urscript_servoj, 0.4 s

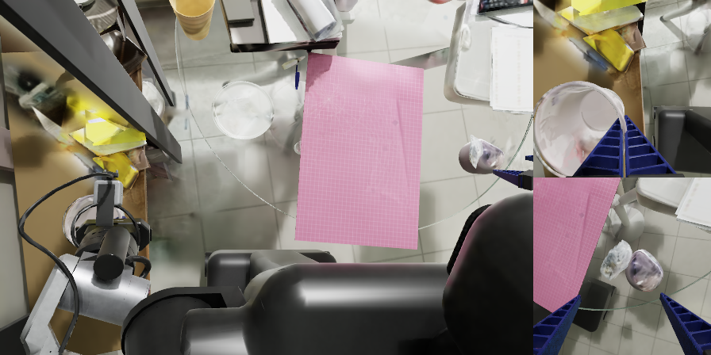R joints 27 -72 -23 -109 -93 68 -111, 246 -430 150, 27 31 -91, 34 -92 -21, 102. L joints 54 47 7 -145 23 58 66, 126 379 78, 36 11 -92, 3 -99 -11, 5. Camera 139 194 880, 9 -13 -99, 1 -99 13
servoj([0.4797, -1.2562, -0.3951, -1.9022, -1.6261, 1.1861, -1.9446]) # right
rq_move(2) # right
servoj([0.9450, 0.8192, 0.1237, -2.5242, 0.3974, 1.0084, 1.1460]) # left
rq_move(243) # left

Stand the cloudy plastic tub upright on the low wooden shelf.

servoj([0.4181, -1.2126, -0.2198, -1.9599, -1.2916, 1.0553, -1.9059]) # right
rq_move(0) # right
servoj([0.8597, 0.7788, 0.0244, -2.3240, 0.3403, 0.9298, 1.1841]) # left
rq_move(255) # left
